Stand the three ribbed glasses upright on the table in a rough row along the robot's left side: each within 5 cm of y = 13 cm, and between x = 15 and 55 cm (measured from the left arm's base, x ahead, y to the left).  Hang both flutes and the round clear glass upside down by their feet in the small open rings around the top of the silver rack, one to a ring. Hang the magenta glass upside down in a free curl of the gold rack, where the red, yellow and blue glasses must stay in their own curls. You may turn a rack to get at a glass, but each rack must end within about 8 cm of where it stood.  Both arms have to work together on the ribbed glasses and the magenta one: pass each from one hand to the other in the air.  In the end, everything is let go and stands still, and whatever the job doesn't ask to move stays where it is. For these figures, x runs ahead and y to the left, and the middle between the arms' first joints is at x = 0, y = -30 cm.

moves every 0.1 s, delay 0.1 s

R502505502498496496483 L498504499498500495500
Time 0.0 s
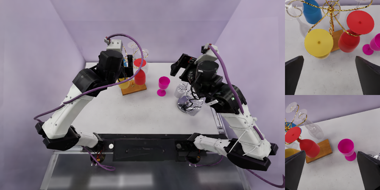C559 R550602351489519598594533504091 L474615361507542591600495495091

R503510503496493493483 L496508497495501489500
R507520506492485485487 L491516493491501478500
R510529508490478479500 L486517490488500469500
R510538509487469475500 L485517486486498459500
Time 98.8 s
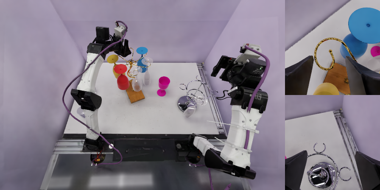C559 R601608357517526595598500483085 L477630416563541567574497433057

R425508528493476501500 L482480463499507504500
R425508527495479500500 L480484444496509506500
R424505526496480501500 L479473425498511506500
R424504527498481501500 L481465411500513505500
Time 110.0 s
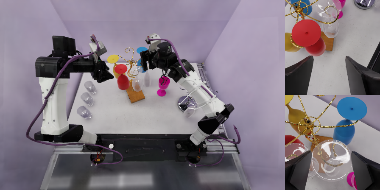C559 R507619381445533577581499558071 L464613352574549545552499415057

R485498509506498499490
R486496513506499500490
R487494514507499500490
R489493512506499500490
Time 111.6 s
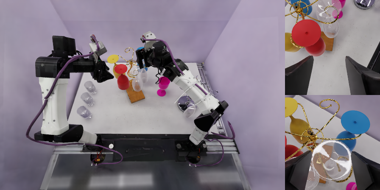C559 R502617385444527578581495559071 L464613352574549545552499415057

R500504500
R500504500
R500503499
R500502499
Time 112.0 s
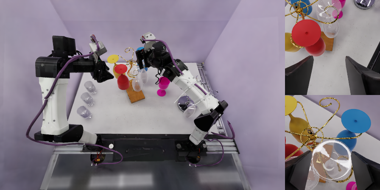C559 R502618385444528578580495559071 L464613352574549545552499415057

hold
hold
hold
R499501505498500501490 L509502506499500500528
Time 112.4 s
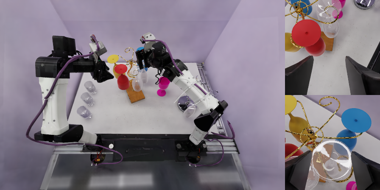C559 R502618385444528578580495559071 L464613352574549545552499415057

R497502510497500502490 L519503511499501500528
R497502515497500503490 L537506524499501500519
R499497517497500504490 L552509536
R504492516497500505490 L559512547
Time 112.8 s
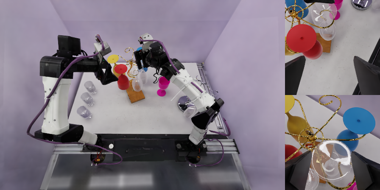C559 R499622388445531577580495559071 L473614353576550541549498413085

R510487518498500506490 L560512552502495500500
R516488516498500505490 L548506546504493499500
R519490515497500503490 L538501539505493498500
R521492509497500502490 L521495528505493498500
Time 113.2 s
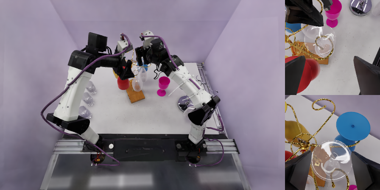C559 R503621394445531578581498558071 L490621364575553540549496413085

R522492505 L511492520505495497500
R524494498498499500490 L505493513505496498500
R525493493 L504496510504498498500
R526491487 L504497508503499499500
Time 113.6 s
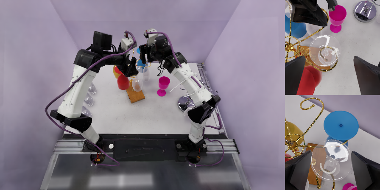C559 R507622397447533578582499557071 L491619367574551544552497415085

R527488481501498500490 L504498507
R525478477503498501490 L503500505
R524477474503498501490 L503500504
R520479474503498501490 L503501503
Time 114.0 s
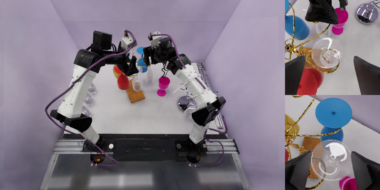C559 R513623394448536577583499556071 L492618368574549546553499415085

R519483474501498501490 L502503502
R517484473 L501503502
R514484471500498502490 L500503501
R520481471499500503490 L500502501
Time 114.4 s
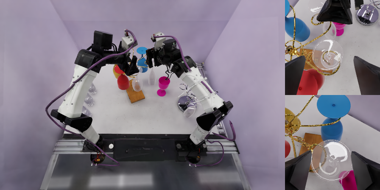C559 R517622388448537577582498557071 L493618369574549546553499415085

R526476473499502504490
R540465478500506505490
R554458483500510506490
R571450487501514506490
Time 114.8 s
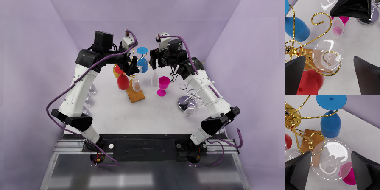C559 R525618384451537578585500553071 L493619369574550545553499415085

R579442487504516505490
R584442484506516503490
R585446480506516502490
R585455477506516500490
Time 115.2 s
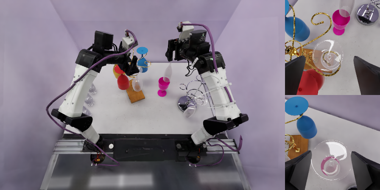C559 R547605385465533587593500538071 L493619369574550546553499415085

R585462476505516498490
R584470473504516496490
R583472472505516495490
R583480469505516493490
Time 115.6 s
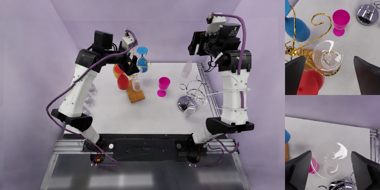C559 R579595383488530595599497513071 L493618369574549546553499415085

R582486467505516492490
R578499466504516492490
R573510468504515492490
R564525471504514494490
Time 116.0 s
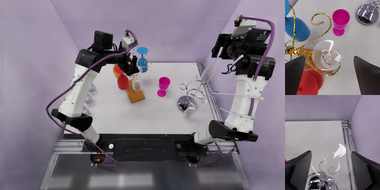C559 R606599374512531594599491491071 L493618369574550546553499415085

R558532473506513496490
R547538472507513496490
R541539471509513495490
R528540468509513495490
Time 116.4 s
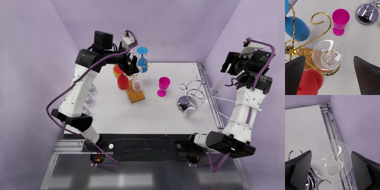C559 R624620364529537589596490473071 L493619369574550545553499415085

R521541466509513495490
R507537469510512498490
R499533471510511501490
R495520479510510503490
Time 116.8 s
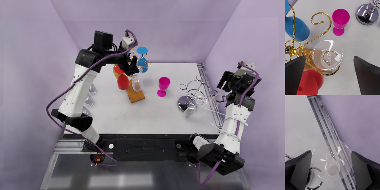C559 R626641353538537585592491463071 L493619369574550545553499415085

R494511485510509504490
R498498493509506503490
R501493497507505502490
R501490500506502501490
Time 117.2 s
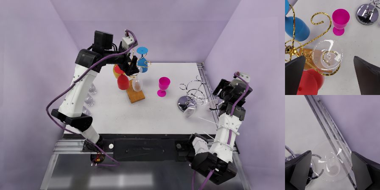C559 R625646348542535584590495457071 L493619369574550545553499415085

R501490501505502500490
R501491501505501500490
R501491500505501500490
R500492500504501500490
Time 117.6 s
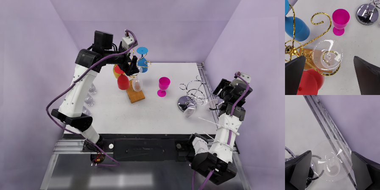C559 R625645348543534584590496456071 L493619369574550545553499415085

R500494500503501500490
R499497500
hold
hold
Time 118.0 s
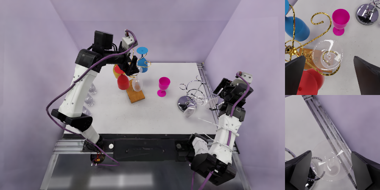C559 R625643349543531585589498455071 L493619369574550545553499415085

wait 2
R495503500500499500490
R490505500500498501490
R484507502500497501490
R482507504499497502490
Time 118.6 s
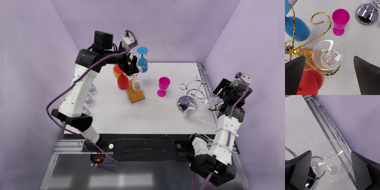C559 R623644348543531585590498456071 L493619369574550545553499415085

R481508505499497502490
R483509505499497503490
R486513503498498504490
R488514502498499504490
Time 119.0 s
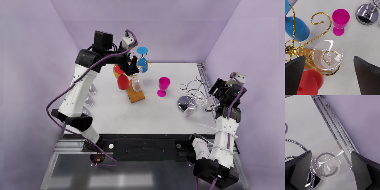C559 R618645350539531587591500459071 L493619369574550545553499415085

R494516500498500503490
R499517499
R502511498
R502504500
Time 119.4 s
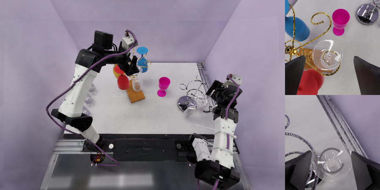C559 R616650350537534586592501460071 L493619369574550545553499415085

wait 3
R500502500
R500502500
R500502500
hold
hold
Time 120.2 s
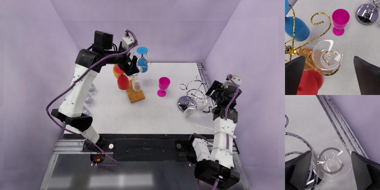C559 R616650350538534586591501460071 L493619369574550545553499415085

hold
hold
R499501500499500500514 L503506503
R499501500499500500511 L505513506
R499501500499500500509 L508520509499500500500
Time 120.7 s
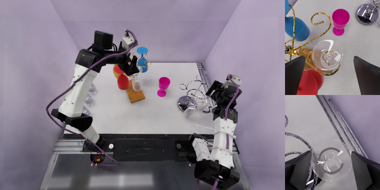C559 R616650350538534586591501459076 L493619369574550545553499415085

L510526511
R498491497 L509521508
R497481494 L508517506
R496469492500500501500 L505513503
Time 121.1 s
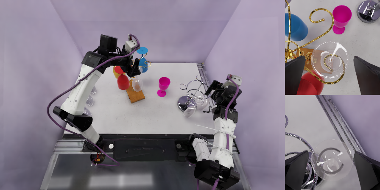C559 R616649350538534586591501459081 L495628373573552543552497415085

R494461492 L503508500502499498500
R490455500499498504500 L501500498503499498500
R486454508497496507500 L500494497503499498500
R467457520494492506500 L500493497503499498500
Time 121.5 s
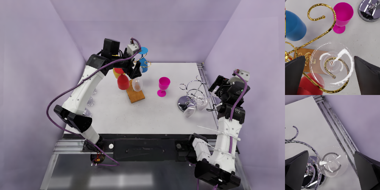C559 R615632349538528588592503460081 L495631374574552543552496415085

R448467529491488505500 L500495496
R429489530488486501500 L500495496
R427502526487490497500 L500496495
R430513519489495493500 L500497496
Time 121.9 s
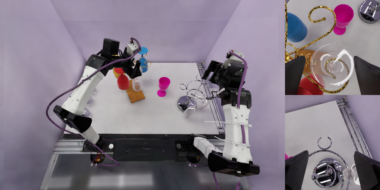C559 R593623363517535592598503481081 L496631373574551544553497415085

R435518518490499490500 L500498498
R440525516493503489500
R442527515496505489500 L499503502
R445531513500507491500 L499504502
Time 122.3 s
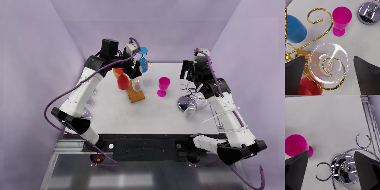C559 R569630369510542590599494492081 L496629372575549545553497415085

R446535513503508493500 L499504501
R451547511504509495500 L500502501
R454556510505509497500 L500502501
R467566505506509501500
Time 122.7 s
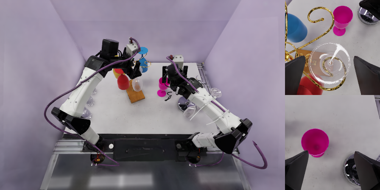C559 R548644372511543590599487494081 L495630373574550545553497415085

R476569503508509505500
R489567500509508508500
R493561500510507510500
R496544501510506510500
